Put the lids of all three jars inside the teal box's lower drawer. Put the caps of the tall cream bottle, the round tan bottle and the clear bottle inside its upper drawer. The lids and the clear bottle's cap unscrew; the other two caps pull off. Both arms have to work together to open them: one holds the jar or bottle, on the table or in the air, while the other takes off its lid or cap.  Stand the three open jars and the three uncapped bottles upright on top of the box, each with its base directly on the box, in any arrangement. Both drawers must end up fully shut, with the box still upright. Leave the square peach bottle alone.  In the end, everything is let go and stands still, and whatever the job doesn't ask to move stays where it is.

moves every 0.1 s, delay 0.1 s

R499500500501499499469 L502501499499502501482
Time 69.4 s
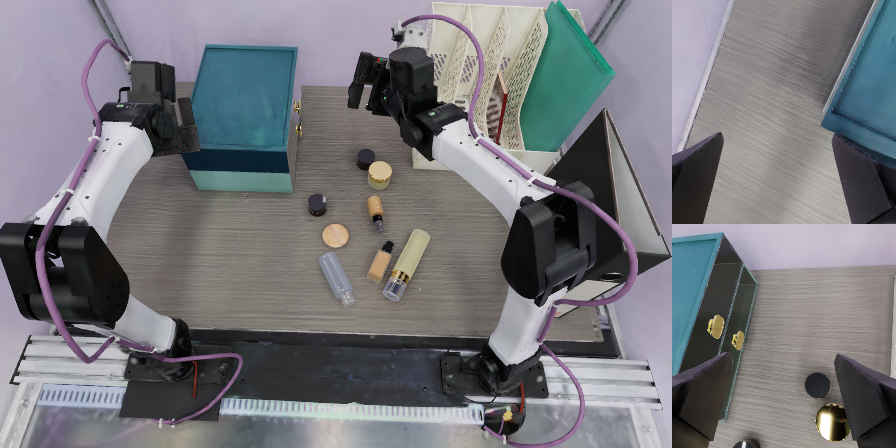C561 R519650414476535591595527514086 L412665386459570558590523536087

R498500501502497498469 L505502498497505501482
R495502502503493495478 L512504494494511503487
R493503503505490492500 L517505490491516504500
R489504505507487490500 L525507487489521505500
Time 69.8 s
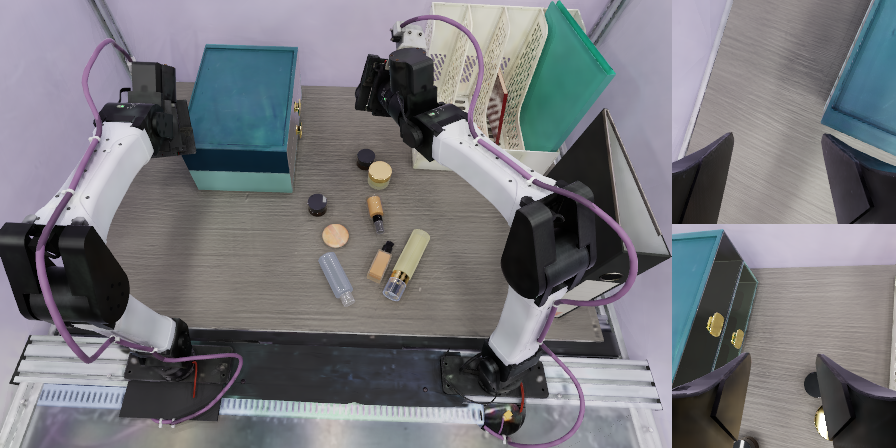C561 R519651413476535591595526515055 L413665385460571558591524534070

R488506507508486489500 L528505485489524505500
R487508508509485488500 L529502483489525506500
R488509508510485488500 L529499482490526506500
R488507508511485488500 L529498482491526506500
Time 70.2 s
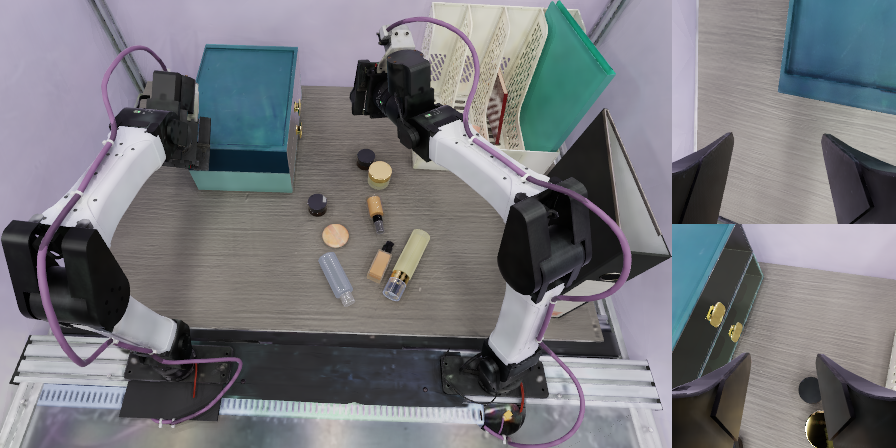C561 R515653414467534588594516529055 L421670381469577556594532507070

R489505508511485488500 L529499482491526506500
R489504509512485488500 L528501482490526506500
R489504508513485488500 L528501483490527506500
R489504509513485489500 L528502482491527506500
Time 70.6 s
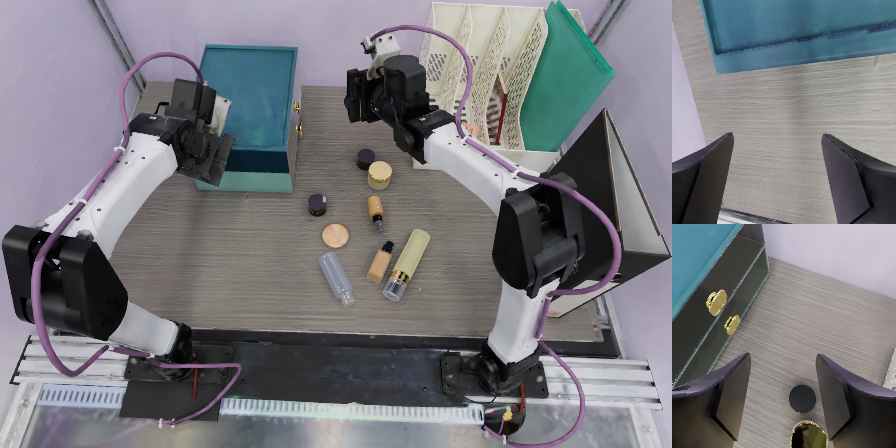C561 R512656415459532585591504542055 L430672376478581554591537480070

R489505509513485489500 L528502482491527506500
R489504509514485489500 L528501481492527505500
R490504509514486489500 L528500482492527505500
R491503508515486490500 L528501482492527505500
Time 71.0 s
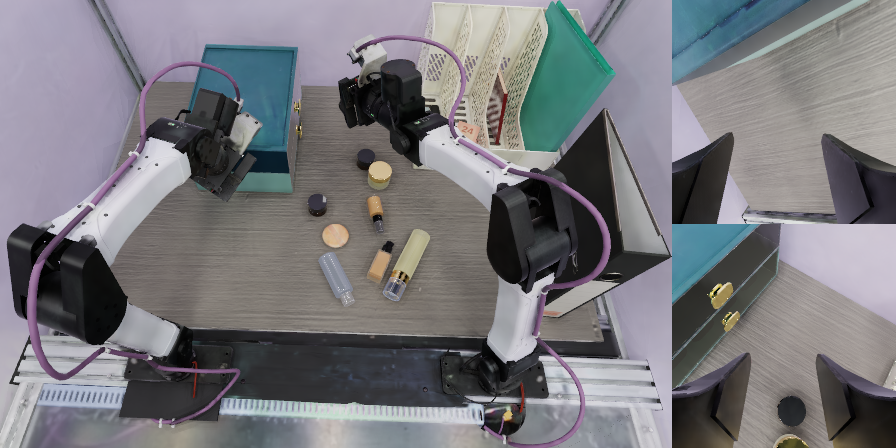C561 R509659417451530582584490554055 L439674371487586550580539454070

R490503509515486490500 L528502481492527505500
R491504509515486490500 L528503481492528505500
R490504509515486490500 L527503481492528505500
R490503508516486490500 L527503481492528505500
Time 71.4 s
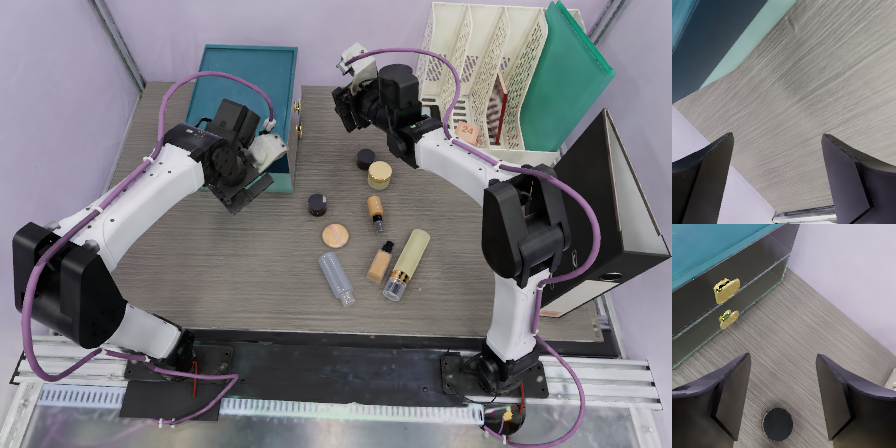C561 R506662418444528578575477562055 L447676366495589545562538432070

R490502508516486491500 L528504481492528505500
R490502508517486491500 L528505481492528505500
R491503508517486491500 L528506481492528505500
R491504508517487491500 L528508481491528505500
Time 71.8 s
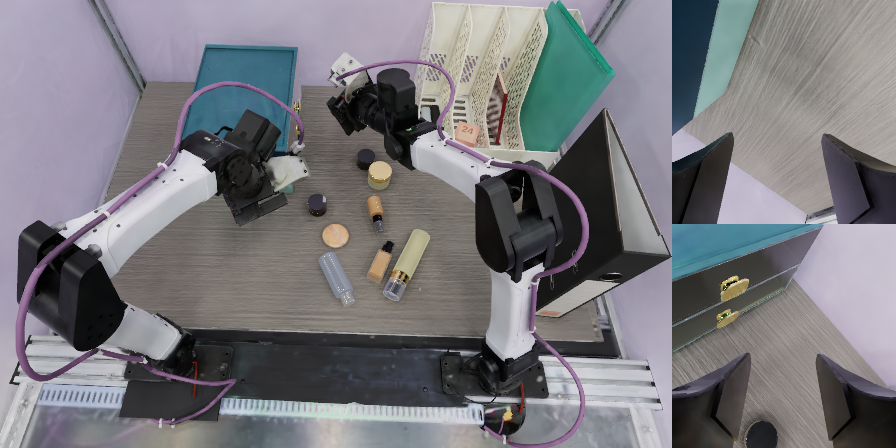C561 R503664419437525573564464568055 L456677361502592540540536416070

R491504507517487492500 L528509481491528505500
R490503507517487492500 L528510481491528505500
R490503507518487492500 L528508482491528505500
R491503507518487492500 L529507482491528505500
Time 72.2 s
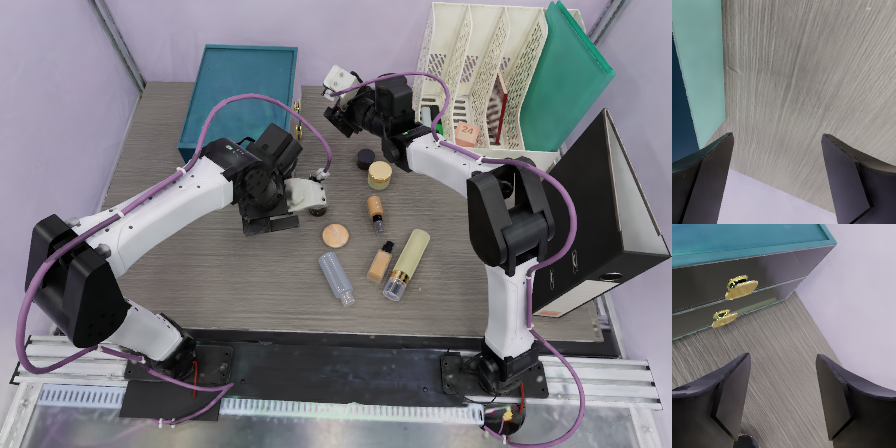C561 R500667420430522568552451570055 L464679356506595532514531406070

R491502507518487493500 L529506482492528504500
R491500507519487493500 L531503483492529503500
R490498507519487494500 L532499485493529502500
R490497508520487494500 L533499485493529501500
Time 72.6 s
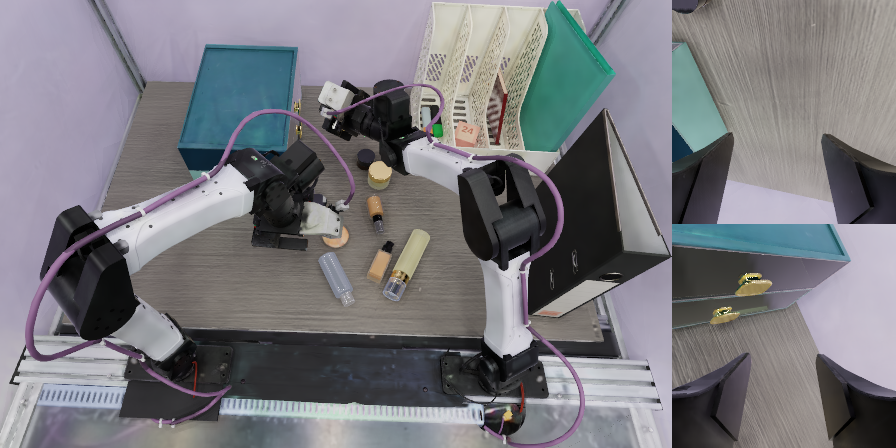C561 R497671421425521562540439568055 L472683350507597522486523404070

R489496508520487494500 L533500484493529501500
R489493509521487495500 L532501482493529501500
R489490510522488496500 L532500482493529501500
R489487510523488497500 L532500482492529501500
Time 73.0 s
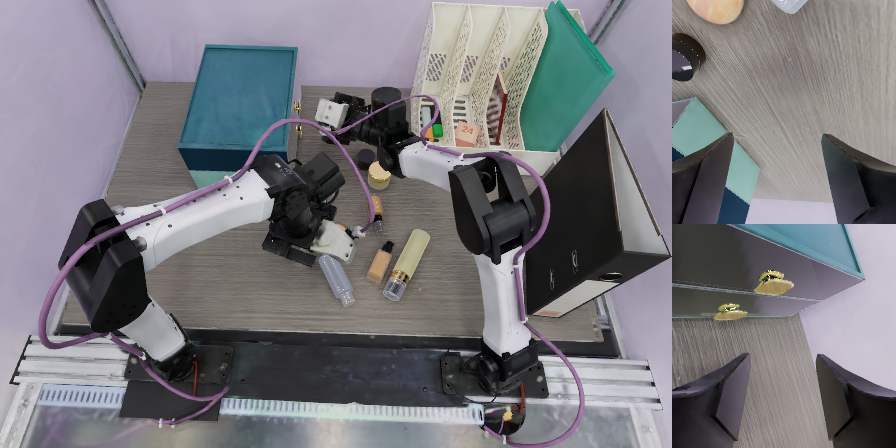C561 R495676422419520556527429565055 L480685345509599513460516410070

R489487510523488497500 L532501482492529501500
R489487509523488497500 L531501482492530501500
R489488509523488497500 L531502480491530501500
R490489509523488497500 L530501480491530501500
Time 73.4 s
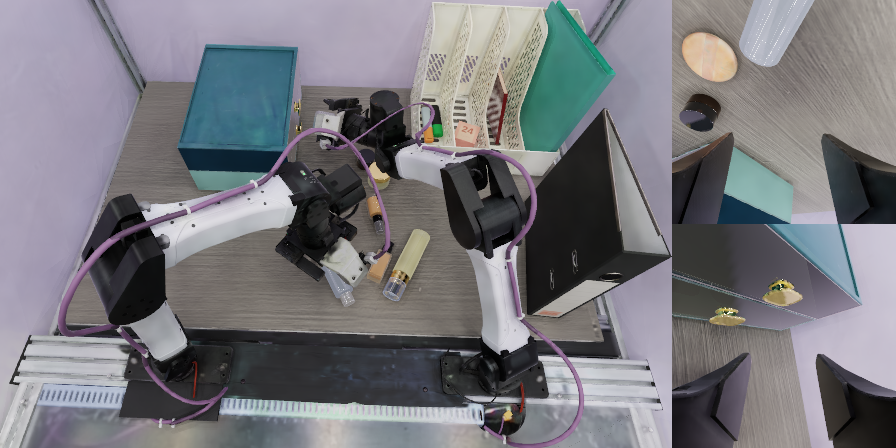C561 R492678423415516550517419556055 L489688341509599505436509423070

R490490508522488497500 L529501480491530501500
R490491508522489497500 L526502483492528500500
R490492507522489497500 L523502485493527499500
R491491507520490498500 L517505488494520499500
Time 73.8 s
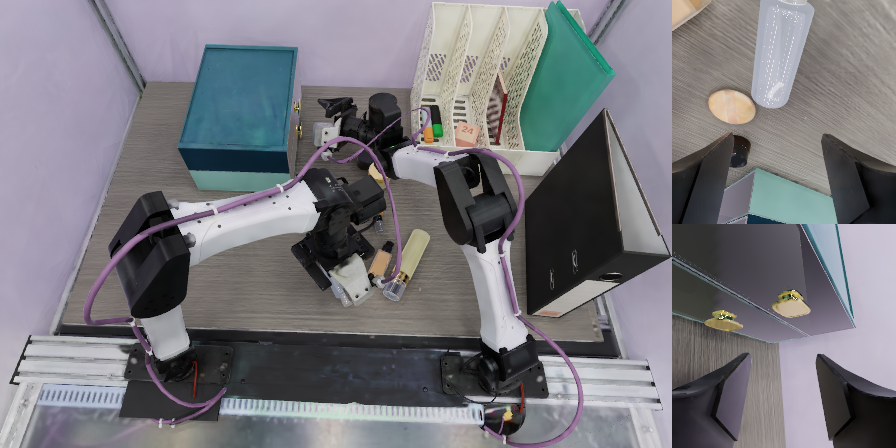C561 R489680425411513543508410544055 L498690337508600497418505443070

R493490507517492499500 L514507491495513499500
R496489507514494500500 L511507492496508499500
R497488507512495500500 L510507493497505498500
R498488506511496501500 L509505494497504498500
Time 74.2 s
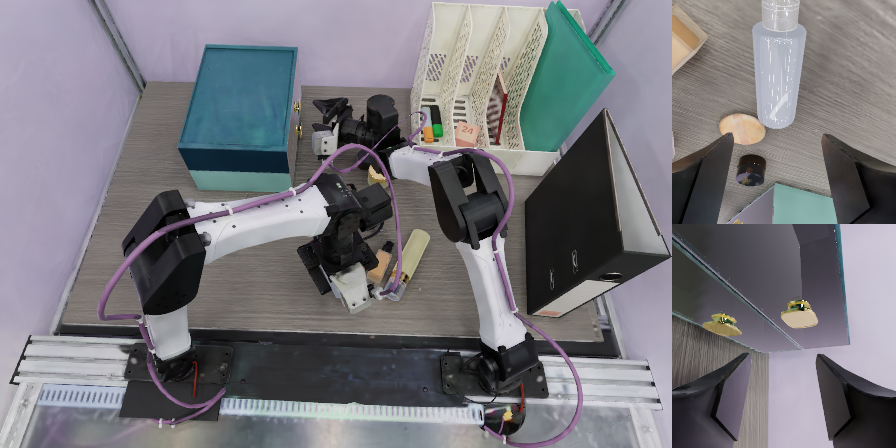C561 R487682426408511538502406534055 L500693335506600493412502453070

R499489506509497501500 L507505493497503499500
R499491506508497501500 L503508491496503500500
R500492506507498501500 L501510490496502501500
R500491507506498501500 L500509490496502501500
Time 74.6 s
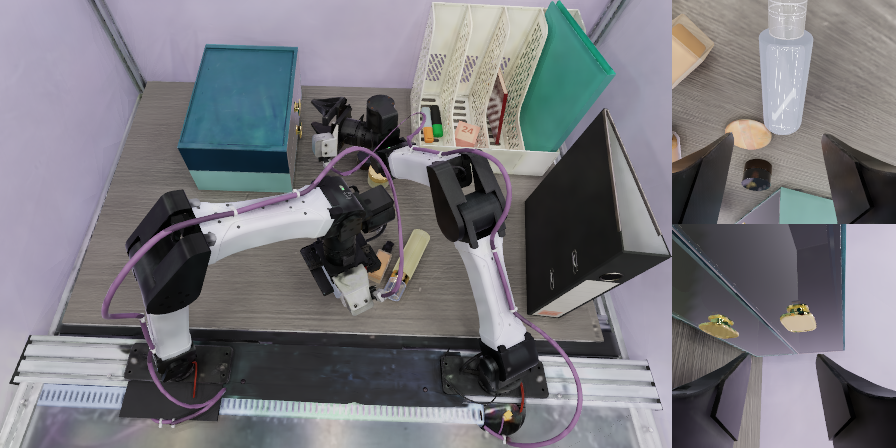C561 R486681426407510536501405530055 L502694335506600493411503455070

R501490506505499501500 L500507491496502501500
R501490506505499501500 L501505492496502501500
R501490506505499501500 L501503492496501500500
R501490506504499501500 L500503492496501500500
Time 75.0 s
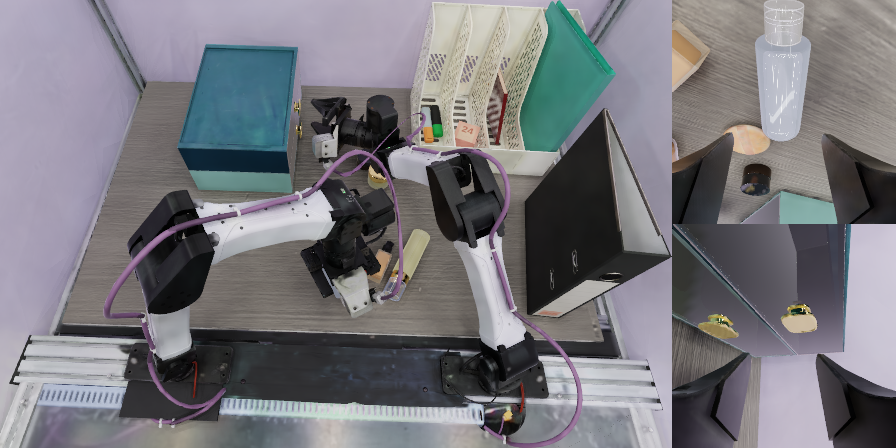C561 R486682426407510536501404528055 L501696335506600492410502455070

R501491505504499501500 L500502492497501500500
R501495503 L500502493497501500500
L500501495
R499502499 L499500497
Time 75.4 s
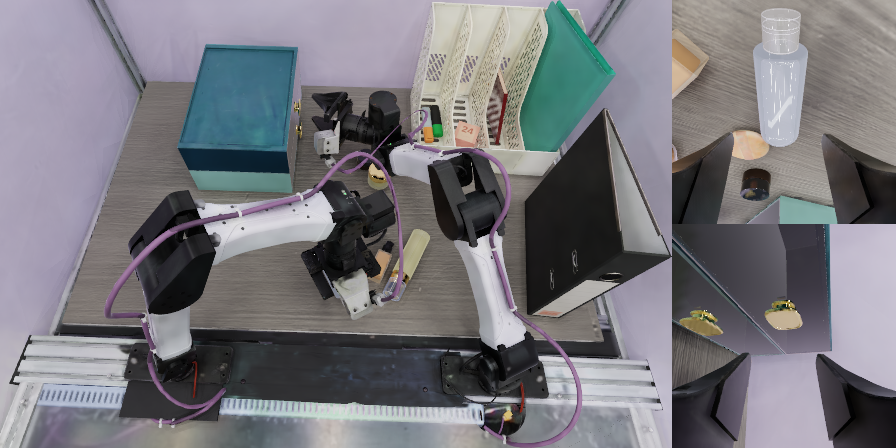C561 R487679428407508535501403525055 L502696333506599490410501456070

R499502499
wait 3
R497500499 L501502501
R495500499499500500500 L502503502501500499500
R487500499 L504510501
R481500499 L505517500501501498500
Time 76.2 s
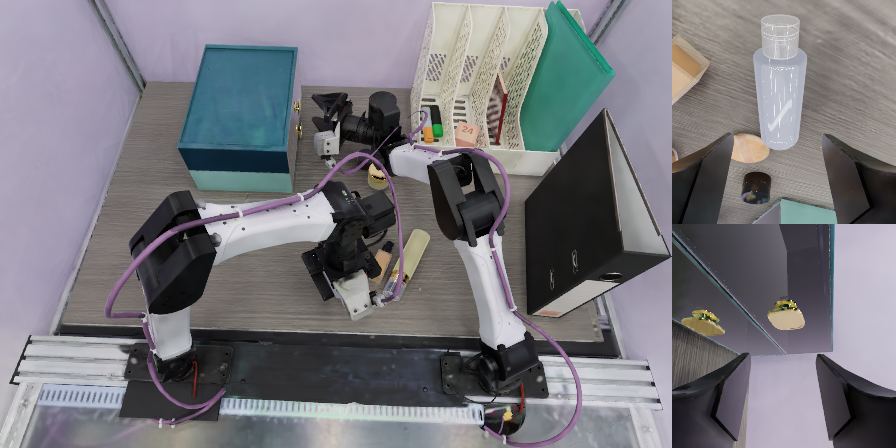C561 R487679428407508535501403524055 L502697333506599489410501456070

R477501499 L505521499
R476504497497500499500 L506521498501502499500
R479506498496501498500 L507517499
R488507500496502498500 L508510501502501498500
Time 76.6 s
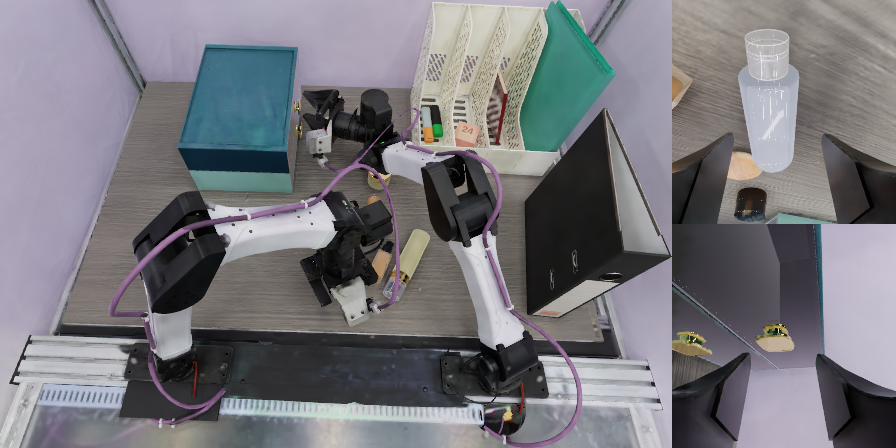C561 R481677428406505533502402522055 L501703331505599488410499457070

R493507502496503498500 L506508501
R495508502496503498500 L505508501
R493507502496503499500 L504509501
R492507501497502499500 L503509501501500499500
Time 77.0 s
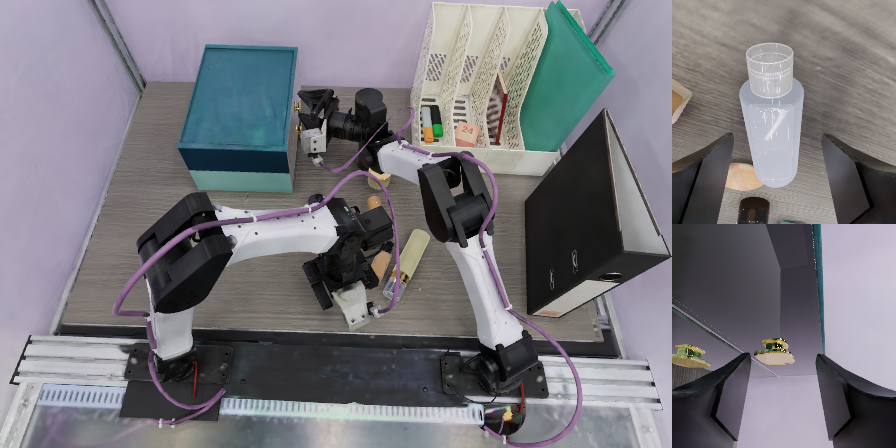C561 R479677428406506533501402522055 L502705331505599489409500458070

R491506500497502499500 L503508501
R492506499497502499500 L502508500500500500500
R494505500496502499500 L502506500
R495505500496502499500 L502504501
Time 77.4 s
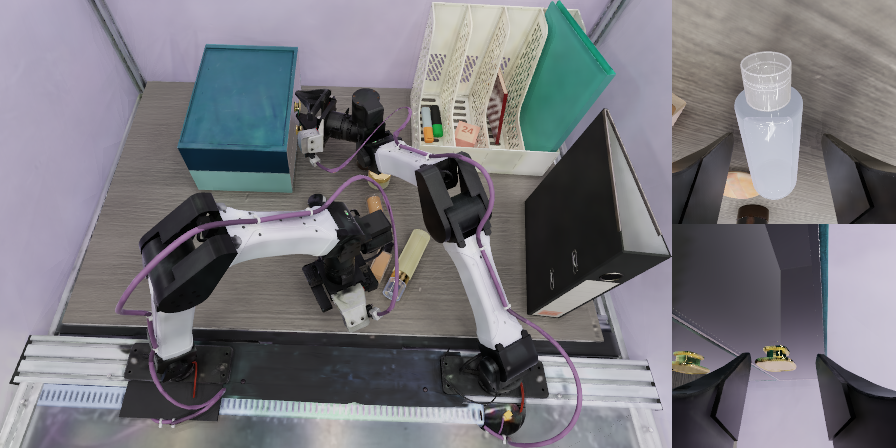C561 R477677428406506533502402522055 L502708330505599488409500458070

R496505501496502499500 L502502501
R497506500496502499500 L502501501
R497507500496502499460 L502501501501500499460
R497506500496502499460 L502501501501500499460
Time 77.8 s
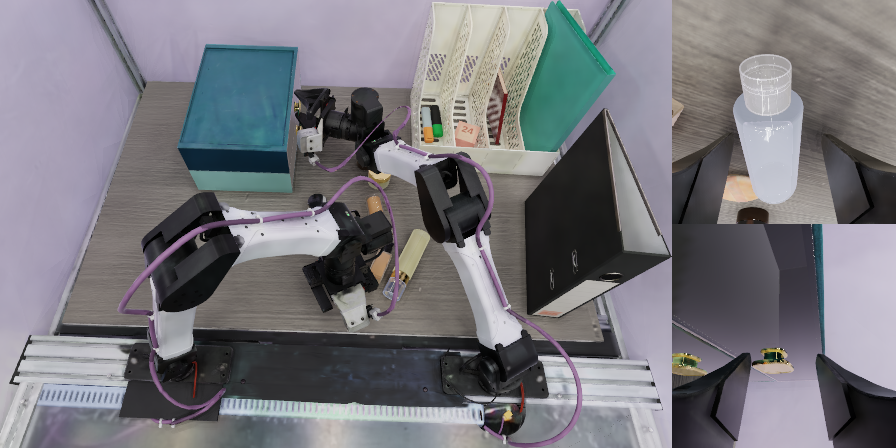C561 R477677428406506533502402522055 L502709330505599488409499458070

R498505499497502499460 L502501500501500499460
R499500500499501500470 L501501500500500500461
R499500500499501500469 L500500500500500500461
R500500500499501500469 L500500500500500500461
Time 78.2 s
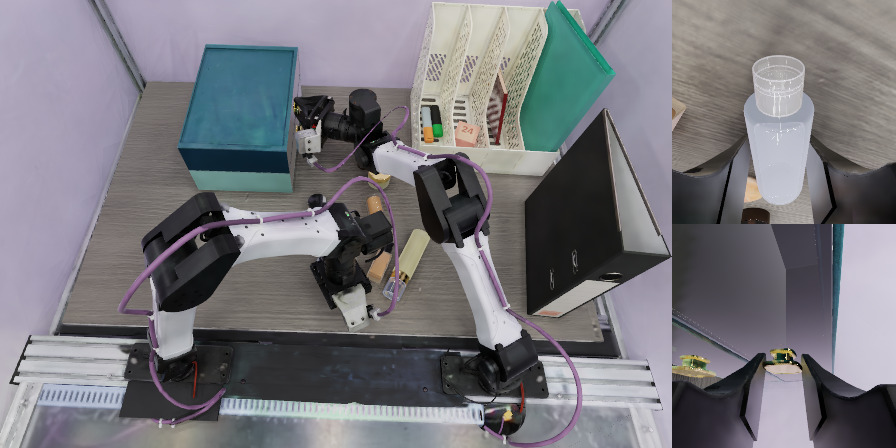C561 R476679428406508533501403524031 L502709331505599489409500458040

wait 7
R501499500
L500500499
R507498501 L501496500500498499490
R513498501500500501490 L501493500501496498490
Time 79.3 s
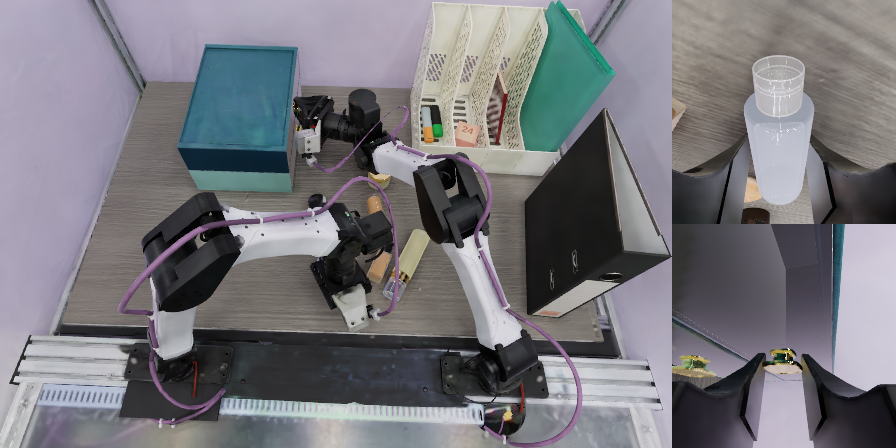C561 R476679428406508534501403524031 L502709331505599489409500458040

R526498500501499501490 L502488501502493495490
R539498500 L503484502502490493490
R549498498500497500490 L503481502502489491490
R555499499500496499490 L503478503502488490490
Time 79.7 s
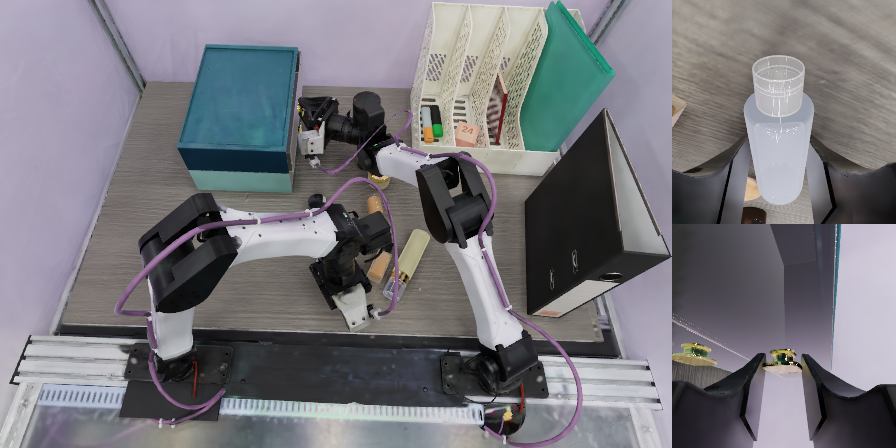C561 R480679428407507536502403523031 L502709330507599489411502455040

R552499498500495499490 L504477505503489490490
R553500498500495499490 L506475505504489489490
R555500499500495499490 L507475506504489489490
R552501499499495499490 L506477506503490490490
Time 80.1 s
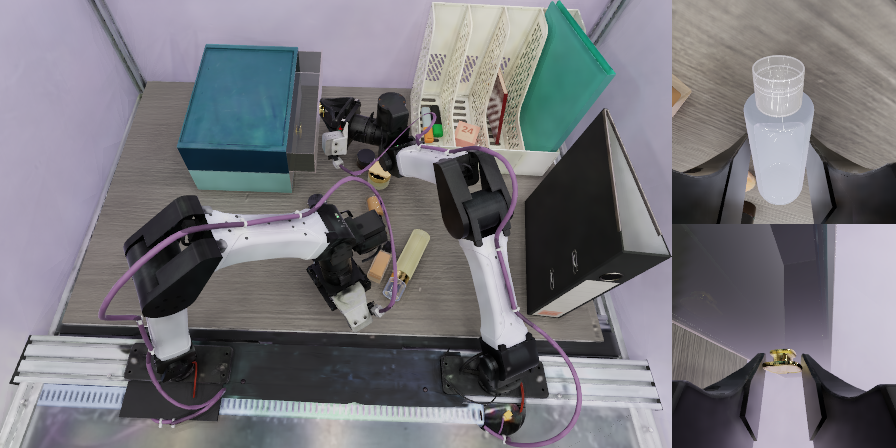C561 R493679428407507537502403523031 L502706330513599491415507449040

R552501499499496499490 L506475506503489489490
R551501499499496499490 L506474506503488488490
R546501499499497499490 L505472506504487487490
R542501499499497499490 L505471508504486486490
